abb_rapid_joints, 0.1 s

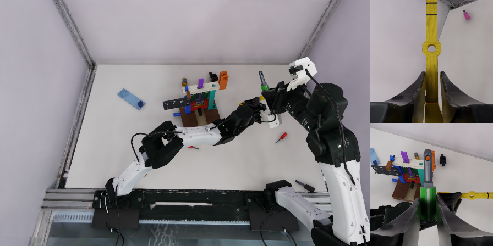R joints 15 50 81 -43 -8 0, 244 -214 430, 90 39 -21, 40 -92 -2, 20. L joints -64 134 101 28 -15 53, 359 -260 210, 67 -74 -7, -47 -35 -81, 16. Camera -185 27 990, 49 1 -87, 1 -100 -1
T_ROB_R: MoveAbsJ [14.9,50.4,80.7,-43.1,-8.4,-0.3], vmax, fine, tool0;
T_ROB_R: g_MoveTo 19.7;
T_ROB_L: MoveAbsJ [-64.0,133.9,101.2,27.6,-15.4,53.0], vmax, fine, tool0;
T_ROB_L: g_MoveTo 15.6;

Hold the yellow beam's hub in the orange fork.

T_ROB_R: g_MoveTo 0.0;
T_ROB_L: MoveAbsJ [-62.7,127.5,96.2,35.8,-14.6,64.7], vmax, fine, tool0;
T_ROB_L: g_MoveTo 0.0;
